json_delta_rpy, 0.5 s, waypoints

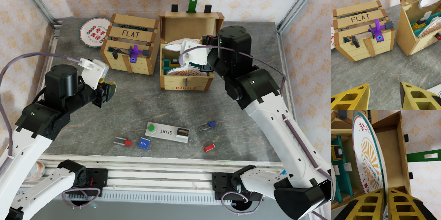R 400 -126 324, 81 31 -49, 55 -17 82, 4. L 300 178 249, 70 -36 -62, -45 -89 0, 37. Camera 10 -29 844, 32 2 -95, 3 -100 -1

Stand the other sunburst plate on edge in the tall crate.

{"right": {"position": {"x": 22.1, "y": -1.6, "z": -61.4}, "rotation": {"roll": -1.7, "pitch": 12.2, "yaw": -0.9}, "grip": 0.00}, "left": {"position": {"x": 0.1, "y": -0.1, "z": 0.2}, "grip": 0.38}}
